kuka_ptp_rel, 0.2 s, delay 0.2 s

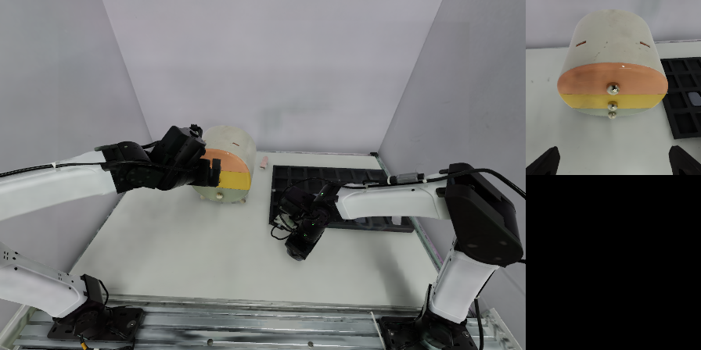R joints 56 103 66 -42 1 2, 199 -102 59, 11 15 -98, -81 59 0, 43. L joints -51 78 70 -37 -35 -30, 306 177 271, 82 -10 -57, -11 -99 0, 95. Camera -174 2 672, 75 1 -66, 2 -100 2

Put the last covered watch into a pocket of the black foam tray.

R: PTP_REL {A1 -2.90, A2 2.37, A3 5.08, A4 -2.55, A5 1.01, A6 4.87}
R: GRIP(32.7)
L: PTP_REL {A1 0.26, A2 -0.17, A3 -0.16, A4 0.15, A5 0.23, A6 0.26}
L: GRIP(95.7)
